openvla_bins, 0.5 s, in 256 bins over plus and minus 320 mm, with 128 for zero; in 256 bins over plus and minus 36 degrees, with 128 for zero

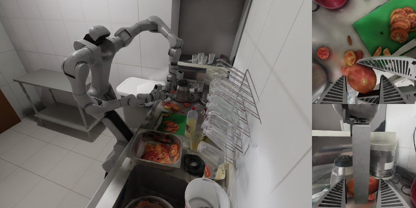R 141 -106 1334, 75 -22 62, 65 42 -64, 69. L 142 -114 1330, 0 82 57, -76 37 -53, 74. Camera 878, 0 -83 -56

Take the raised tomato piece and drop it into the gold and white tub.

130 138 115 128 138 135 132 129 117 124 128 128 128 188
